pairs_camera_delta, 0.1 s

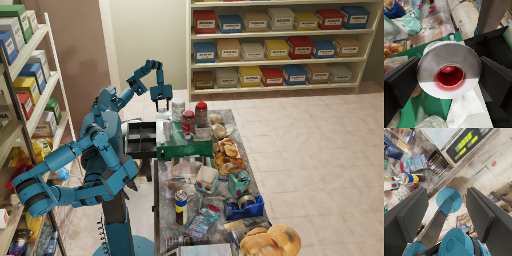R -255 268 1468, 28 76 59, -60 61 -52, 43. L -192 -122 2312, 9 99 -12, -97 12 23, 62. Camera 1530, 0 -81 -58

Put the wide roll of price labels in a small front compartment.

R: position x=+0 y=+0 z=+0 grip=-1 | L: position x=-20 y=+22 z=+28 rotation rx=-5.4 ry=-12.7 rz=+3.2 grip=-7
